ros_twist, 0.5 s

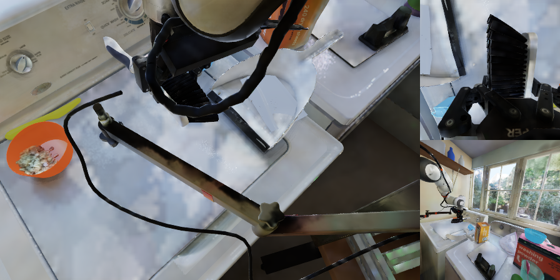R 538 -391 110, 12 7 -99, 95 29 14, 72. Camera 566 -62 533, -13 -44 -89, -96 28 0

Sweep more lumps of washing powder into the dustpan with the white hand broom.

twist: {linear: {x: 0.034, y: 0.021, z: -0.070}, angular: {x: 0.00, y: 0.00, z: 0.00}}
gripper: {position: 0.032}
